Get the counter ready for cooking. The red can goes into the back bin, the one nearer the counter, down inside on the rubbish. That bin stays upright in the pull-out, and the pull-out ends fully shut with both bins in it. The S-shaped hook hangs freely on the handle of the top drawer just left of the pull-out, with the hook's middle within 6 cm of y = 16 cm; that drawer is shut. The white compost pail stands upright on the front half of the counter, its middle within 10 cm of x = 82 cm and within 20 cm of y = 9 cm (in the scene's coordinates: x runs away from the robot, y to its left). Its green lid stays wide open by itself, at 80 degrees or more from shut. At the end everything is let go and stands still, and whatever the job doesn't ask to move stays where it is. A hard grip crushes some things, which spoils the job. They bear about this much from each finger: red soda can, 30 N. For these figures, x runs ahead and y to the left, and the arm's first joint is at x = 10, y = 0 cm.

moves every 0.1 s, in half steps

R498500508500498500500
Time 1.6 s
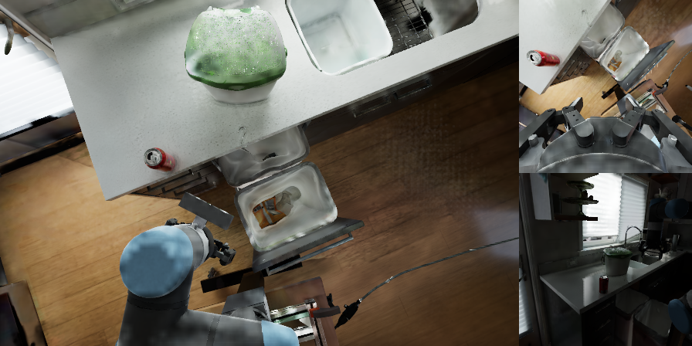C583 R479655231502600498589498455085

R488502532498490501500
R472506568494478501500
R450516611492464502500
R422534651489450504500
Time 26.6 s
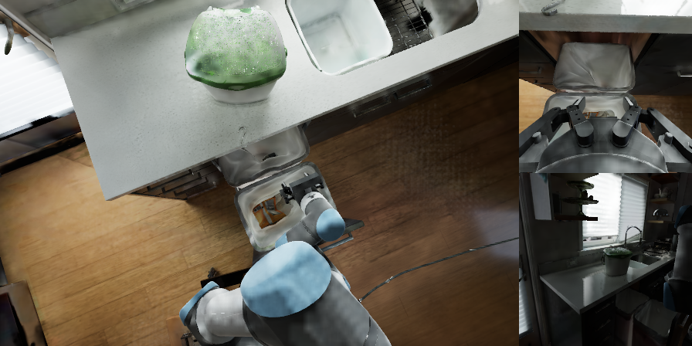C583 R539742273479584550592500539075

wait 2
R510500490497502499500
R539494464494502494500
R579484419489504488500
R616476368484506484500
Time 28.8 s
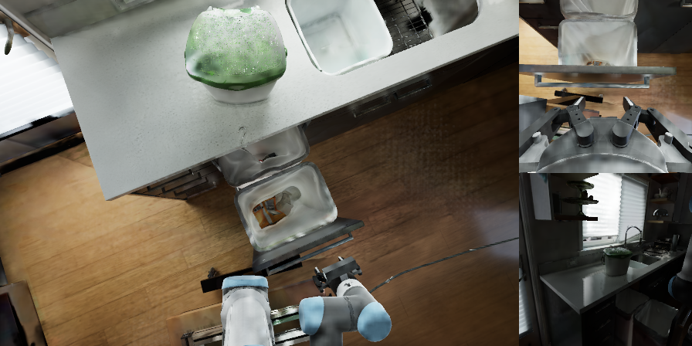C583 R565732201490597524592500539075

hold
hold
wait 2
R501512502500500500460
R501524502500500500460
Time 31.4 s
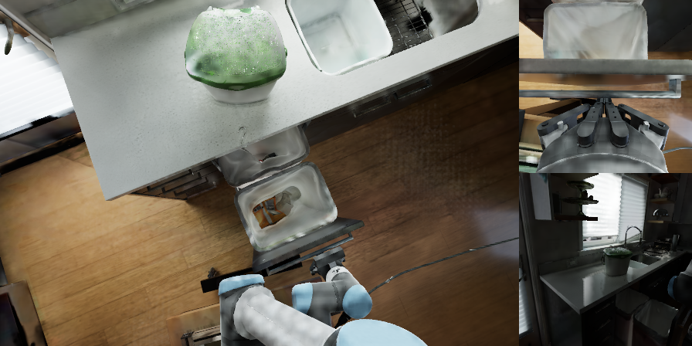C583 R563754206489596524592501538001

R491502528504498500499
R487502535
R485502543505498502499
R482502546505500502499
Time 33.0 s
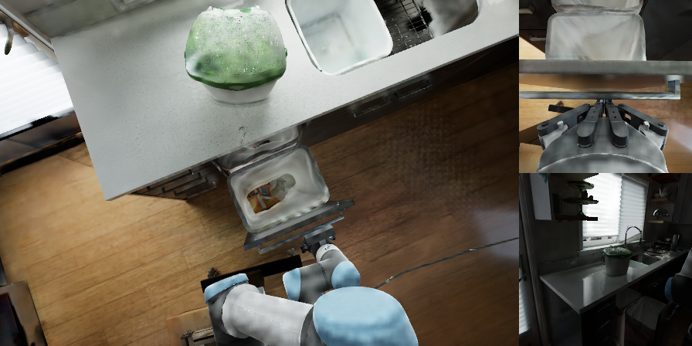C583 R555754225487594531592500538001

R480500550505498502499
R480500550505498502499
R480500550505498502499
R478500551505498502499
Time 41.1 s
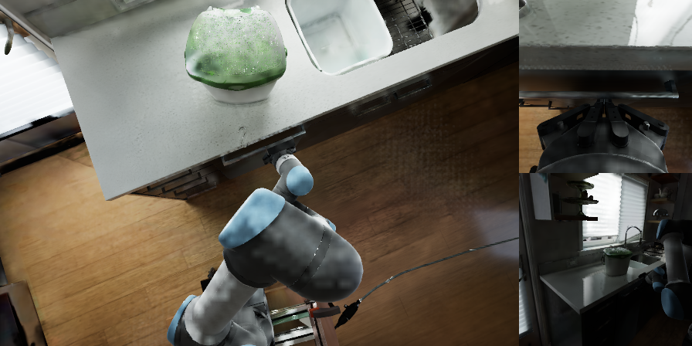C583 R522754305479583552592500538001

R495498507
R496498505
R497498504
hold
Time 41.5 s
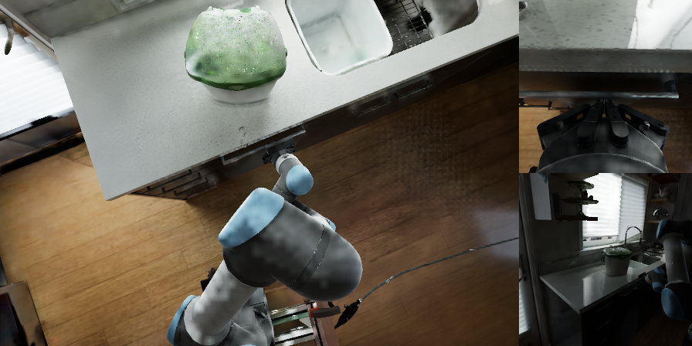C583 R521754305478582552592500538001

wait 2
R497498504
R497498506
R495498507
R495498507
R495498507
R497498506
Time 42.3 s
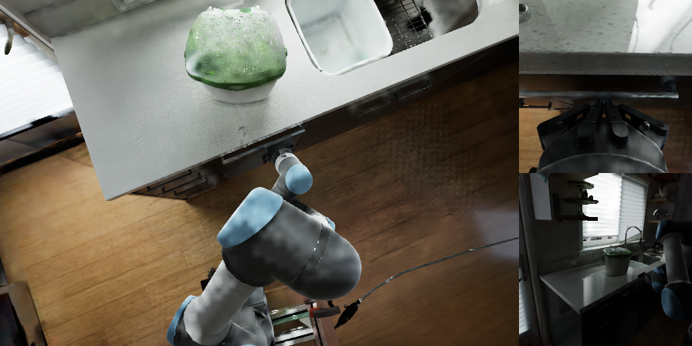C583 R521754306478582553592500539001

R497498506
R498500505
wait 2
R502500492
R506500483
R511496475
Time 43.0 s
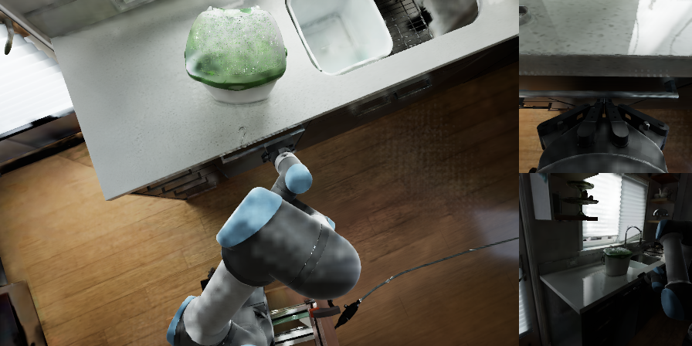C583 R521754306478582553592500539001

R515492469
R514492472
R513484474
R511478475
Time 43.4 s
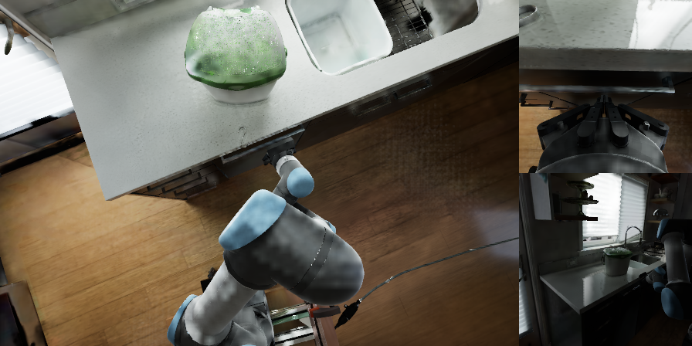C583 R522752304478582553592499539001

R510472476
R510468476
R510466476
R510464476
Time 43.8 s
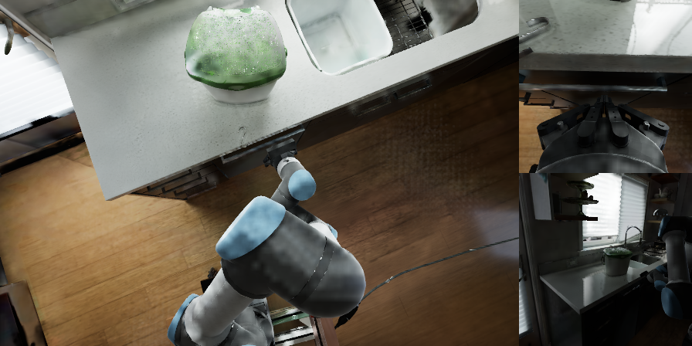C583 R522748302478582553592499539001

R510464476
R510464476
R507474480
R507482484
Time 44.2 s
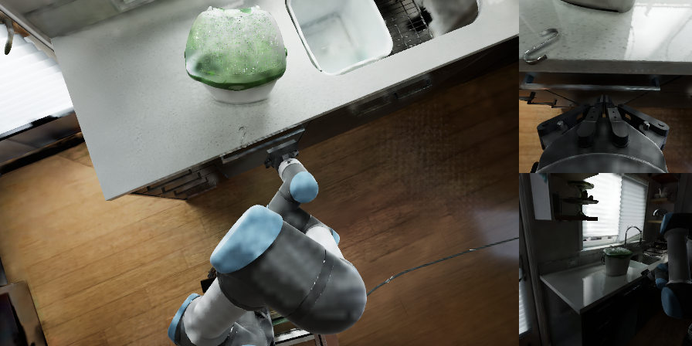C583 R523744300478582553592499539001

R507492487
R506498490
R504500491
R504502491
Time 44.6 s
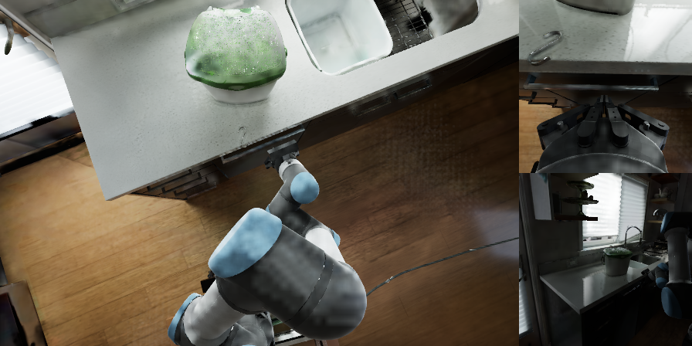C583 R523743299478582553592499539001

R505502493
R503502494
R503502496
hold
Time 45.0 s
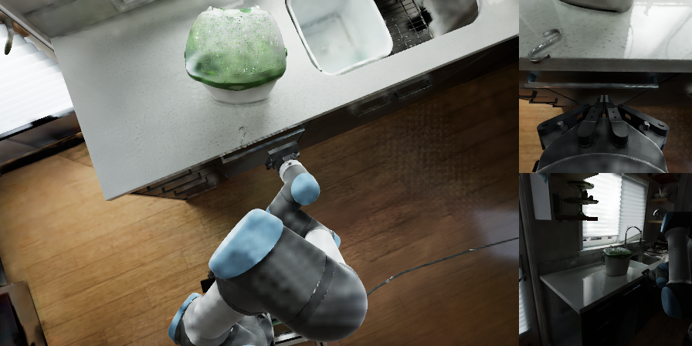C583 R523743298478582553592500539001

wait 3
R497490506504494495499
R490466515518482479499
R481430524533466456499
R469394531548452434499
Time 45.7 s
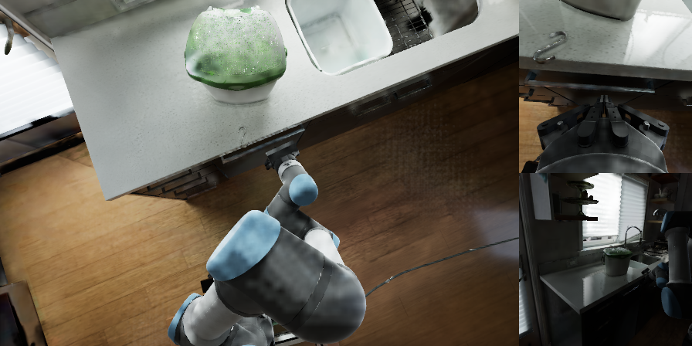C583 R523740300481580556589490544001

R459366532555444419499
R452358529556446416499
R456376520548456430499
R466412512533470449499
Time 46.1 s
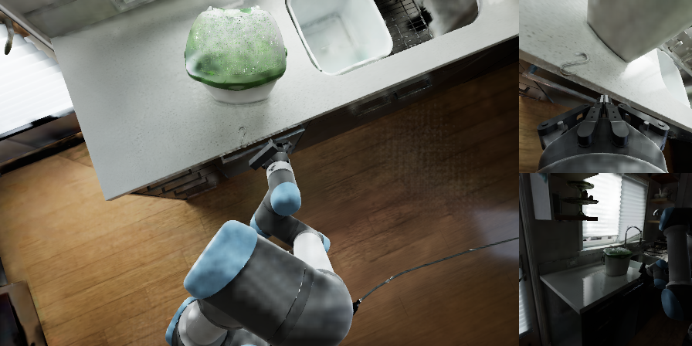C583 R519725303492571570569453555001

R478444506520482470499
R486470503512490484499
R492486502505494493499
R494492501
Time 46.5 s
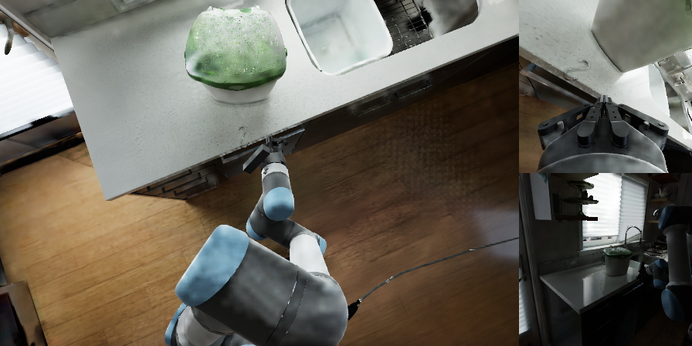C583 R517720304495567574561443555001

R494496501
R496498500
R496498500
hold
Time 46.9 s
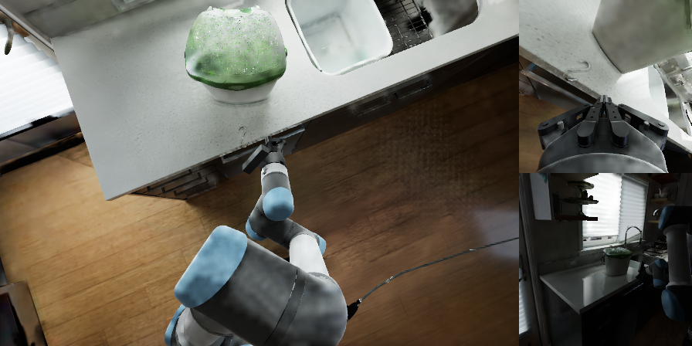C583 R516719304495566575560443556001

R491488509505496493499
R473456534518486471499
R442410565538472444499
R408362586558460419499
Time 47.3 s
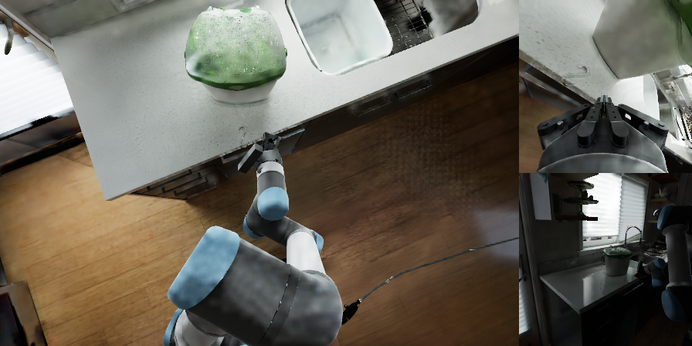C583 R513714307497561579550433554001

R377326592572456404499
R365318578575460405499
R380344556564470423499
R414392535546480447499
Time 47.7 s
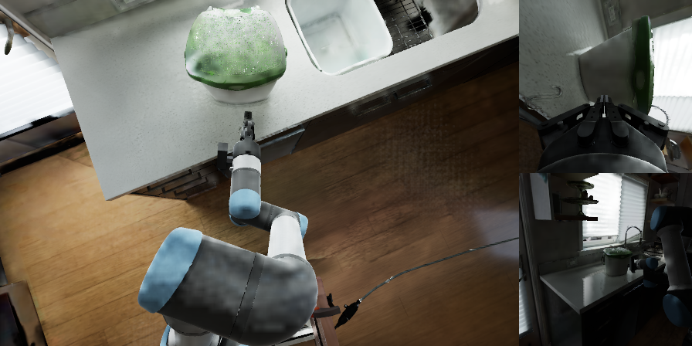C583 R498694317500536593511407536001

R448436518528490468499
R475468509514496483499
R490488506505498493499
R497498504
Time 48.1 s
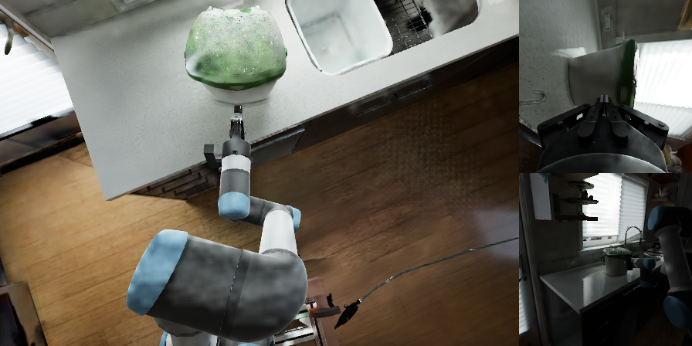C583 R493687318500528596501404528001

hold
R504502503
R503504501
R503504501
R503504501
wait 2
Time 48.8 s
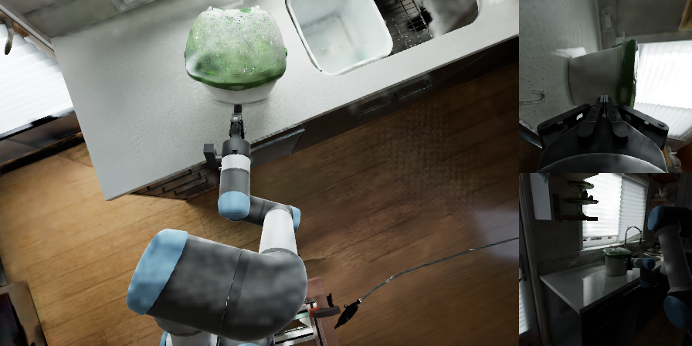C583 R493688319500528596500404528001

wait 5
R499500510
R497500523
R496500534502498499499
R494500542
R494500547500496500499
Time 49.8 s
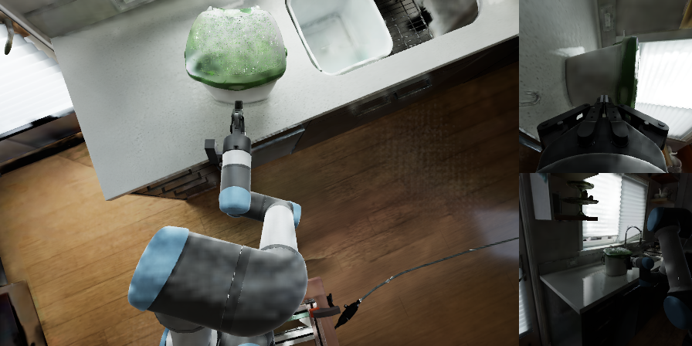C583 R494688322500528596500404528001

R492500548
R491492542500494500499
R493484536
R492472523
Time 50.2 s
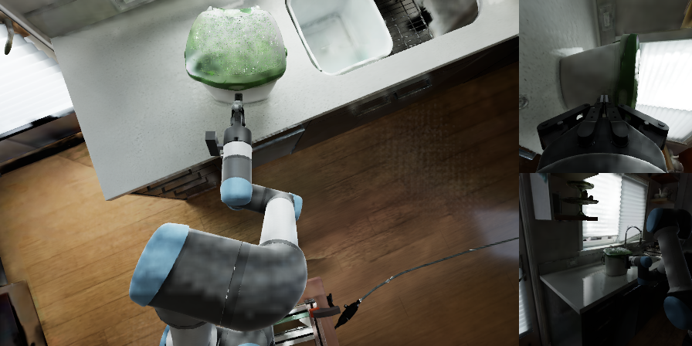C583 R493687327499528596500404528001

R493464513
R493454504
R495448498
R494446497497498499499
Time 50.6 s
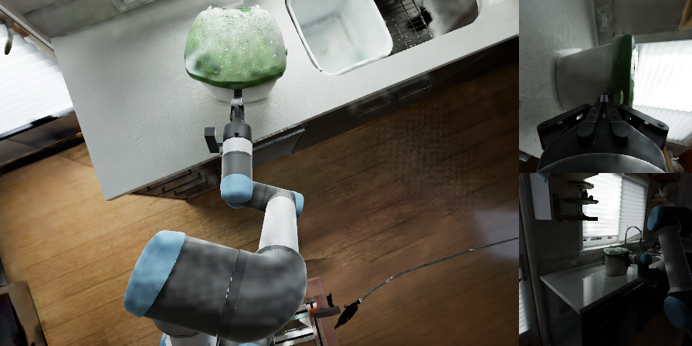C583 R493683328498528596500404528001

R494444494495500498499
R494446494493500499499
R494446494490500499499
R494446494490500499499
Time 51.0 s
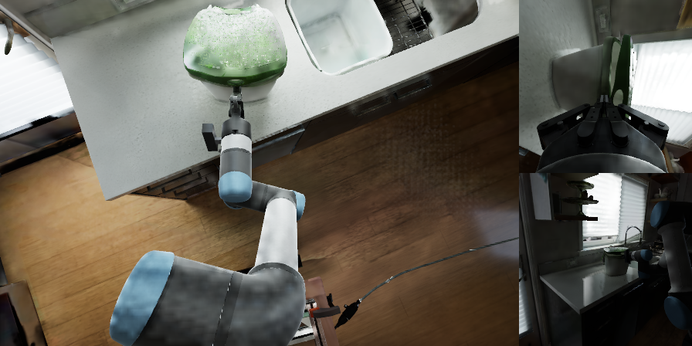C583 R493677328498531595500405531001

R495446496490498499499
R495446496488498500499
R494446497488498500499
R495446498488498500499
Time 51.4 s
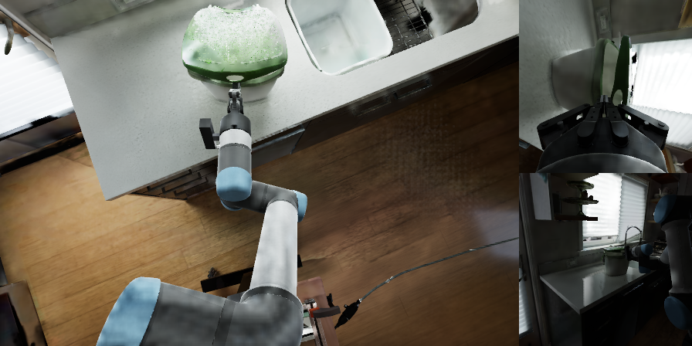C583 R493671328498536593500407536001

R494444501490500499499
R495444503490500499499
R496444505490500499499
R494444506490500499499
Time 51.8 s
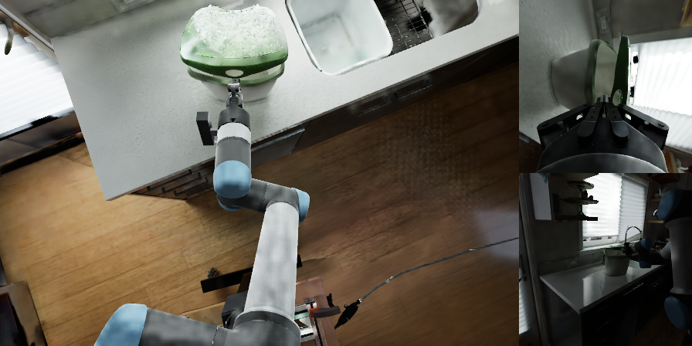C583 R493666328498541591500409541001

R495444507490498499499
R495442507490498499499
R494444510490498499499
R494444510490500499499
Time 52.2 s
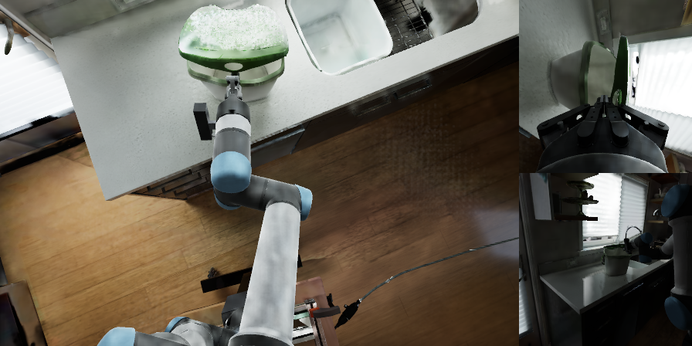C583 R493660329498545589499411545001

R495444512490500499499
R493444513490500499499
R494444515490500499499
R494446515490498499499
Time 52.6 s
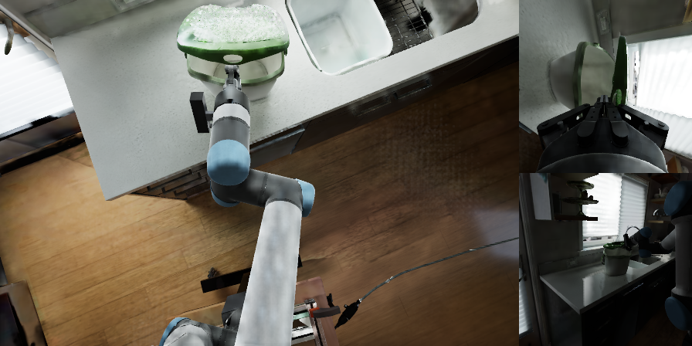C583 R493655331498549587499413549001

R494446517490498499499
R494446517488498500499
R494446517488498500499
R495446519488500500499
